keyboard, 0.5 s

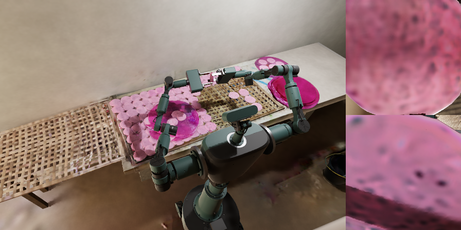R 261 869 1077, -96 -6 -26, -15 92 35, 68. L 245 867 1070, 97 -6 22, -22 -39 89, 66. Camera 1182, 0 76 65, 100 0 0

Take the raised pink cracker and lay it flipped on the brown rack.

R> x2 L> d1 e1 z17
